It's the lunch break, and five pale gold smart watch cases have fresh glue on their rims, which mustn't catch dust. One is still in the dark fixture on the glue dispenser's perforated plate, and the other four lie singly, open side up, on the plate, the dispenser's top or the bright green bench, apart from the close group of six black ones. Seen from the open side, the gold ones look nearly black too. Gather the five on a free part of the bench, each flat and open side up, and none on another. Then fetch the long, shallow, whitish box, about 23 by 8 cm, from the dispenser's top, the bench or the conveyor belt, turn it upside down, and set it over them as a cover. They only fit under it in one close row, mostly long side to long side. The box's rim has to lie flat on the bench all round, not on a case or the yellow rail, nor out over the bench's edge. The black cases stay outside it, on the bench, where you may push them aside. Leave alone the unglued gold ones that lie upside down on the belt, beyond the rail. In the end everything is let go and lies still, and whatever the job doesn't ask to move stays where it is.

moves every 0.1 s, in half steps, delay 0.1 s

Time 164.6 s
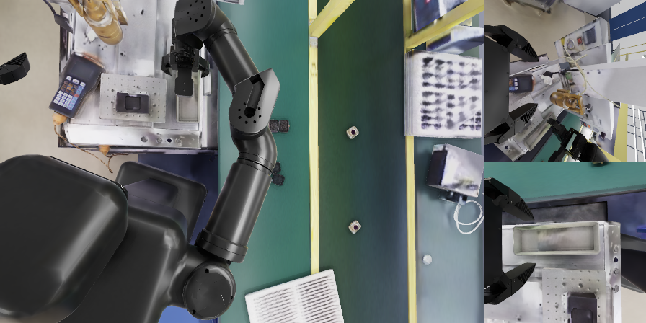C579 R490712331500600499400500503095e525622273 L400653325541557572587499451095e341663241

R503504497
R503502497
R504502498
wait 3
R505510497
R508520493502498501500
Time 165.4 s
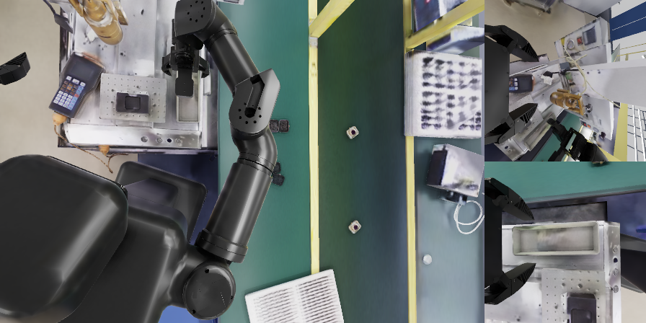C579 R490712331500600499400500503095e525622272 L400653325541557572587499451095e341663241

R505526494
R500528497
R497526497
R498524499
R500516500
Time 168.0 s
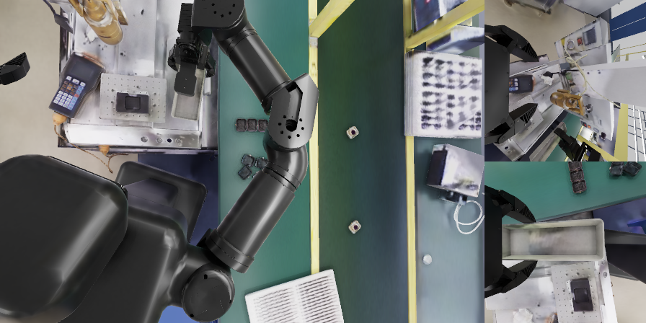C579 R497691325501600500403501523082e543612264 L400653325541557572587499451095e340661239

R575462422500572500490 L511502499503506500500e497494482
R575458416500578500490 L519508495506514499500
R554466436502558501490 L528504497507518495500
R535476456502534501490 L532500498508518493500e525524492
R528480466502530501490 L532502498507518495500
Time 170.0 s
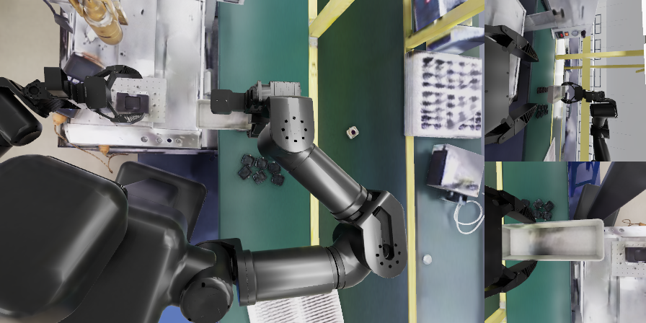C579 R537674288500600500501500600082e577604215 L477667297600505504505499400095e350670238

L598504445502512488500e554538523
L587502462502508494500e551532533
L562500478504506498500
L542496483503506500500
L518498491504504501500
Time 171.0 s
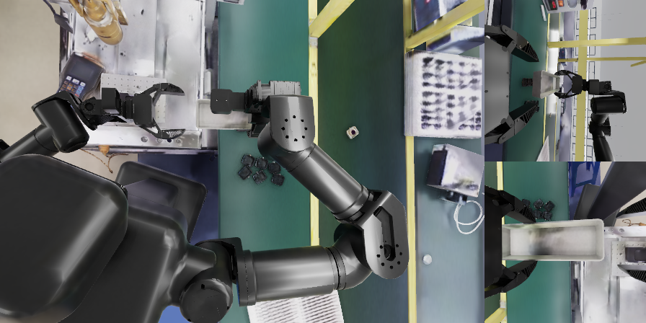C579 R537673288500600500501500600082e577603215 L498667290600500501501499400095e364679243

L498500493
L498500496
hold
hold
hold
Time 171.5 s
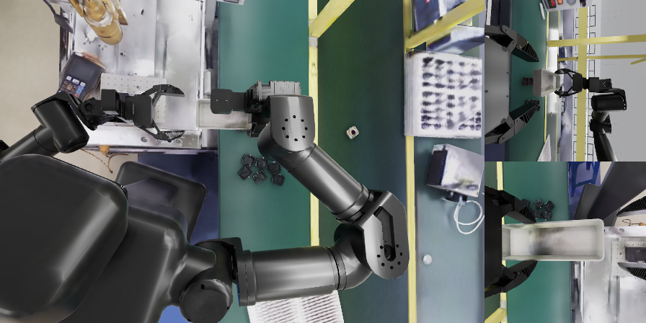C579 R537673288500600500501500600082e577603215 L497667289600500499499500400095e364679243

L515500497
R500502500 L529502495
L547500496
L555500498
L548498498
L537500499
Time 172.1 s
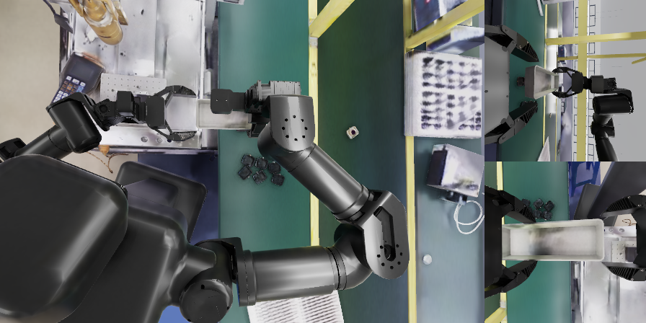C579 R537673289500600500501500600082e577603215 L506667288600500499499500400095e371682245

L520502498498500499465
L507502498498500499465
L503502500499500502470e497498510
L503502497499502502479e497498510
L501502498500500500479
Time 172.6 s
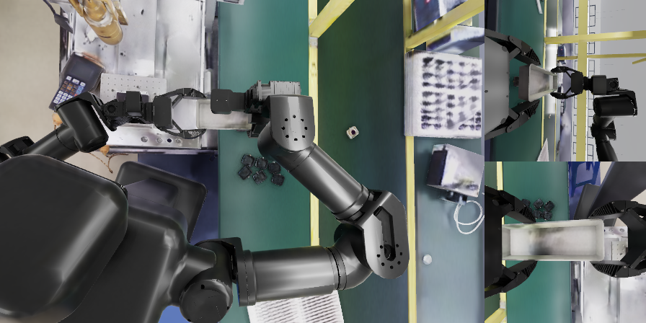C579 R537674288500600500501500600082e577603215 L510667288600500500500500400083e374683247

L501500498500500500479
R500498500499500502514
R500498500499500502513
R500498500500500500510
R501500498500500500506
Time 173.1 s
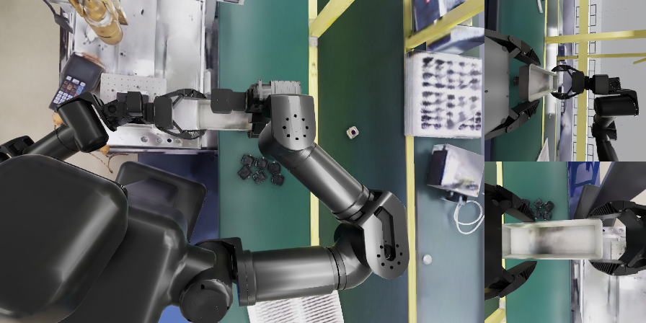C579 R537674289500600500501500600090e577603215 L510668288600500499499500400083e374683247

hold
hold
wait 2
R500486500
R500472500
R499444502 L500500500510500500490
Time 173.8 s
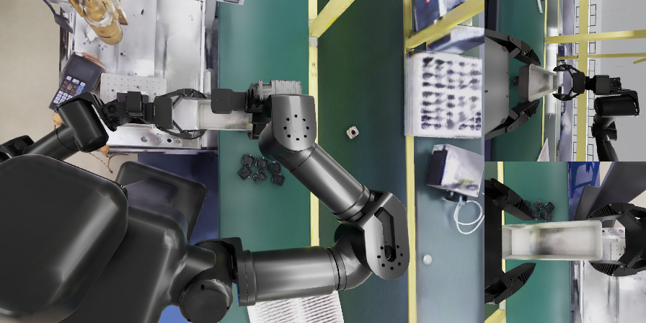C579 R537672288500600499501501600094e577602215 L510668288600500499499500400083e374682248

R497424503 L500500500518500499490
R474442507 L501502498541500500490
R451468507e487464533 L501504498561500500490
R448490502e487466533 L500504497584502501490
R463494504 L500504497600502500490e474474571
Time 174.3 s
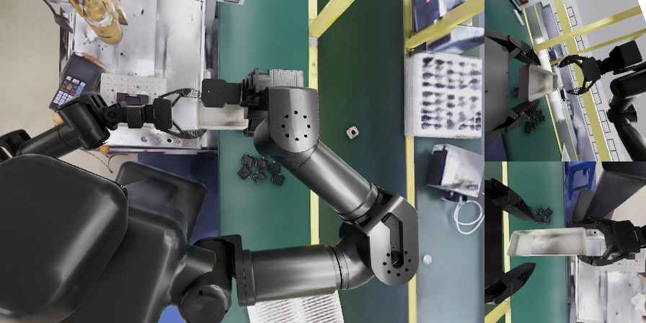C579 R530660289499600500501500600094e576597218 L510667288600499500500538408083e371681253

R480500499 L501504498605502500490e477470577
R493500499 L503504497610502501490
L501504498610500501490
L501502498607500501490
L501500498607500501490
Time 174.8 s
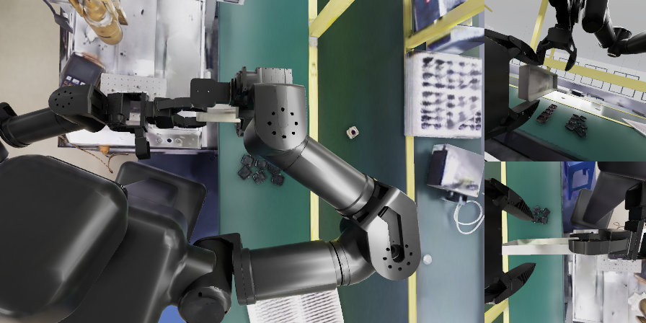C579 R527660288500600499501501600094e574594221 L510668288600500500500599484083e366674268

L501494498609502498490
Re497486497 L500496497608502499490e490474538
Re497486497 L500496497607500498490e489476532
L501494496607502498490
L501496496604502499490
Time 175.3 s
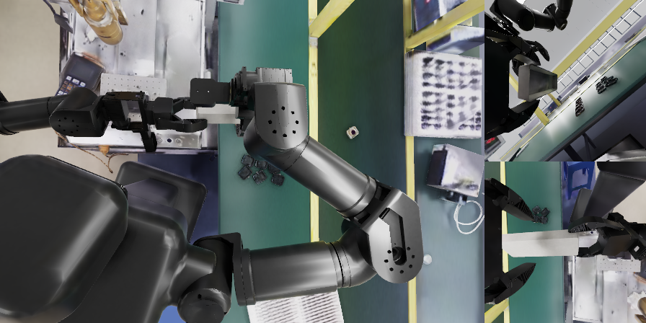C579 R527660289500600500501500600094e574593221 L510668288600500500500564577083e364669277

L500494497587502498490
L501496496570502499490
L501496496547500499490
L501494496527500498490
L500496497511500499490
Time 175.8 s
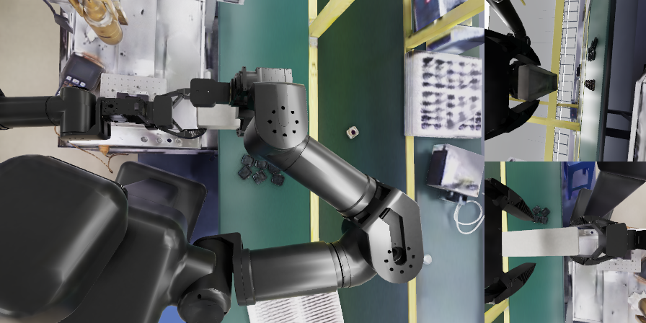C579 R527660289500600500501500600094e574593221 L510668288600501499501504600083e363666281

hold
hold
hold
R506518502
R510534503500496500500 L502496501501500498490
R508542499
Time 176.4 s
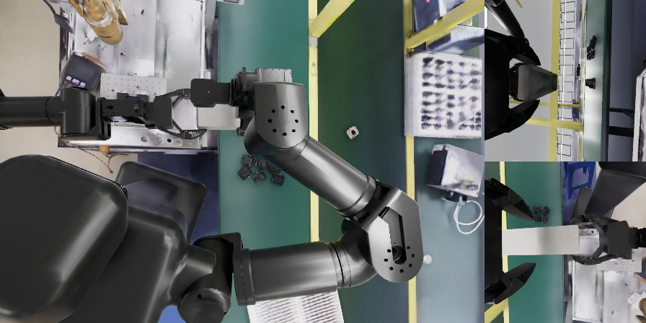C579 R527662289500600500500500600094e574593221 L510668288600500499501501600083e363665281

R504542498
R500534497
R500526497
R501514498
R501508498
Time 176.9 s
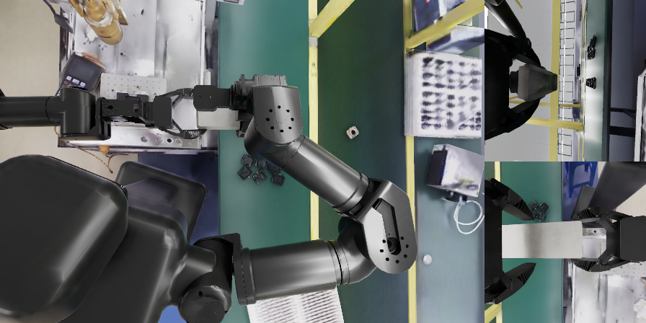C579 R528670289499600500499500600094e575596221 L510667288600500499501500600083e363665281

R500504500500500500466
R500504500500500500466
R500502500500500500471
R500502500500500500481
R500502500500500500480
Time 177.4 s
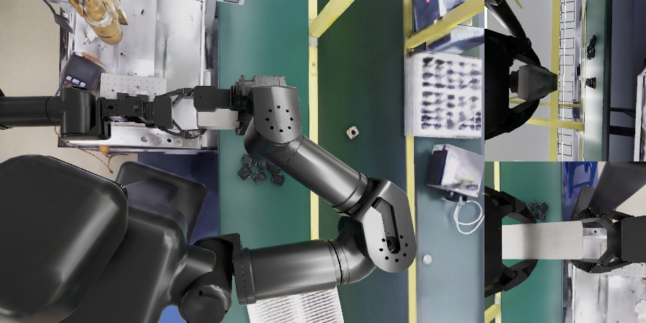C579 R528671289499600500499500600080e575597221 L510667288600500499501500600083e363665281

R500500500500500500480
L501500498500500500514
L500500500500500500513
L500500500500500500511
L500502500500500500506
hold
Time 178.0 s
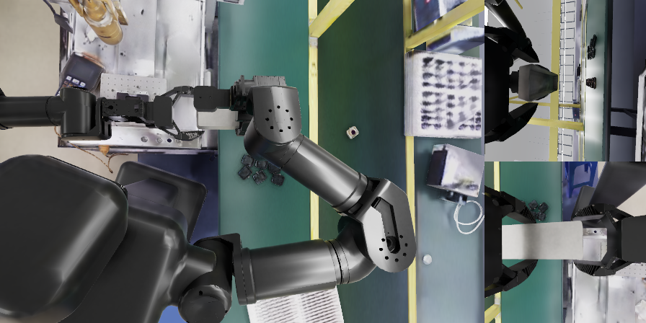C579 R528671289499600500499500600080e575597221 L510667288600499499501500600094e363665281

hold
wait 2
R513502500 L487502500
R526504500 L477502500
R551524497 L456502501
R571542498 L439498502
